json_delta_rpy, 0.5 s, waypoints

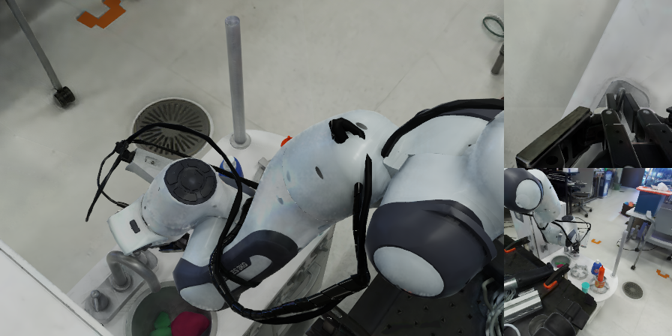R 719 170 71, 37 9 -93, -80 -48 -36, 13. Camera 233 424 1146, 35 -40 -85, -75 -66 0

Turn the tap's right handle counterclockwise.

{"arm": {"position": {"x": 8.9, "y": 8.4, "z": 0.4}, "rotation": {"roll": -10.8, "pitch": -1.7, "yaw": 26.3}}}
